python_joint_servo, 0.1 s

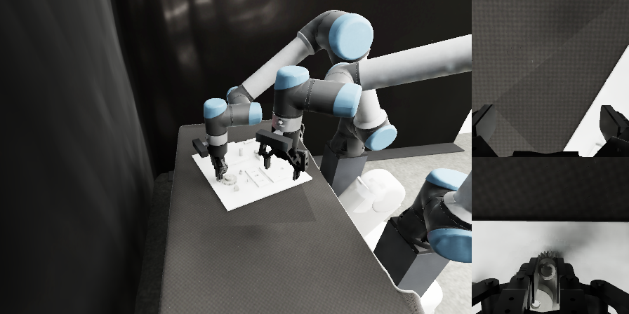R joints -179 -59 97 -128 -90 -17, 620 -100 46, -1 0 -100, 32 -95 0, 14. L joints -213 -92 113 -111 -90 -78, 449 119 207, 0 0 -100, 71 -70 0, 85. Camera 672 709 696, -12 -81 -57, -99 15 -1
right.servo_j([-3.116, -1.031, 1.700, -2.230, -1.572, -0.296])
right.gripper.move(0.014)
left.servo_j([-3.716, -1.608, 1.977, -1.932, -1.571, -1.366])
left.gripper.move(0.085)

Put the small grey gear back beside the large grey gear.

right.servo_j([-3.115, -1.041, 1.693, -2.221, -1.572, -0.295])
right.gripper.move(0.000)
